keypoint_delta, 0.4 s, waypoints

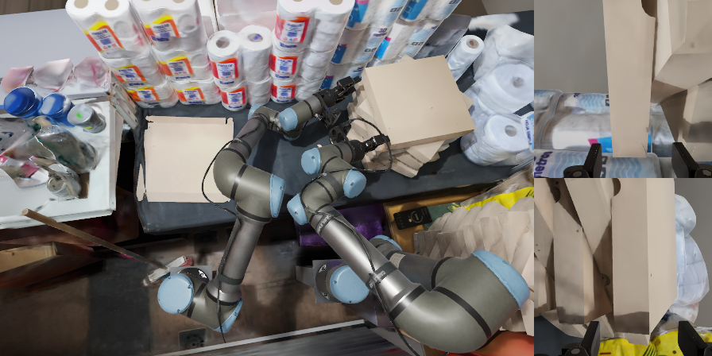R 407 931 400, 85 36 38, 37 -93 7, 68. L 353 957 652, 87 0 49, 0 100 0, 61. Camera 1381, 2 96 28, 100 -2 0

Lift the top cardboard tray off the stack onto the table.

R551520527502496499498504499 L553495532500495500500504500
